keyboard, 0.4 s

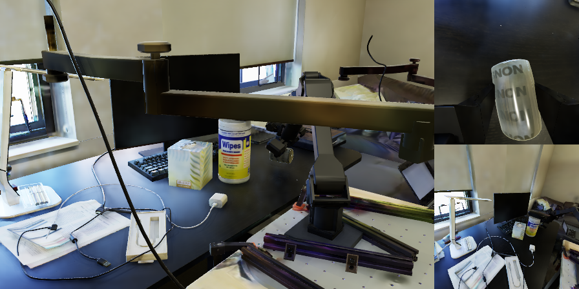R 232 470 1380, -23 86 46, 63 -23 75, 42. Camera 527, 0 30 95, 100 0 0

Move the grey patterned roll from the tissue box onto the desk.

> f6 x7
